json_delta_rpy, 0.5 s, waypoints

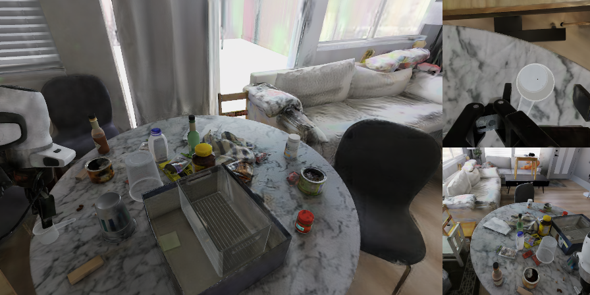R 273 98 69, -28 -6 -96, 5 100 -8, 70. Camera 222 -515 583, 68 46 -57, 57 -82 1

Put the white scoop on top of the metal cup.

{"arm": {"position": {"x": -12.0, "y": -1.9, "z": -7.1}, "rotation": {"roll": 4.5, "pitch": 3.8, "yaw": 4.9}}}
